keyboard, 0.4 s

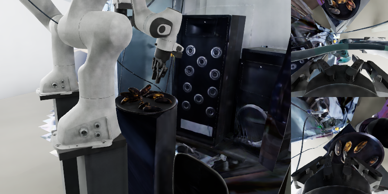R 52 273 1204, -23 96 16, 35 24 -91, 38. L -142 73 1456, -3 100 -1, -89 -3 -46, 85. Camera 379, 0 29 96, 100 0 0

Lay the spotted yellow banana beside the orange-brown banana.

R> a10 r4 s47 i4 q11 l1 x1
